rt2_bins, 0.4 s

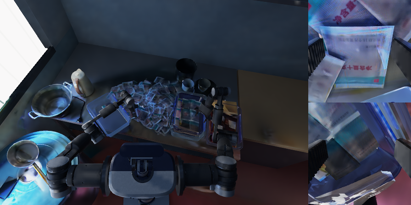R 452 -419 205, -7 2 -100, -73 -69 3, 74. L 588 102 39, 6 -16 -99, -97 -24 -2, 73. Camera -128 -27 1410, 51 -3 -86, -1 -100 2

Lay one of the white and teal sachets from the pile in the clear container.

0 128 128 128 128 128 128 4 128 127 125 128 128 128 1
